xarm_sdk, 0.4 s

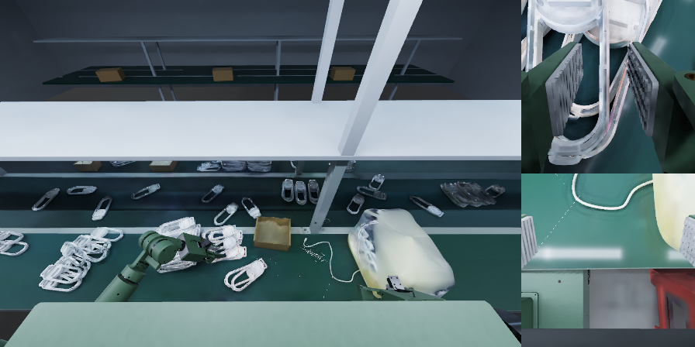R 279 -370 203, 42 0 -91, -1 -100 0, 85. L 458 200 69, 26 -42 -87, -86 -51 0, 30. Base. Camera 110 0 888, 73 0 -68, 0 -100 -1
right.set_servo_cartesian([278.7, -370.1, 202.7, 179.9, -24.8, -0.4])
right.set_gripper_position(850)
left.set_servo_cartesian([458.2, 199.8, 68.6, -179.7, -29.8, -59.3])
left.set_gripper_position(299)
base.move(0.0, 0.0, 0.0)

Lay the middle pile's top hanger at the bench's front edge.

right.set_servo_cartesian([278.8, -370.1, 202.7, 179.9, -24.9, -0.4])
left.set_servo_cartesian([459.7, 198.0, 63.2, -179.7, -29.8, -59.2])
left.set_gripper_position(297)
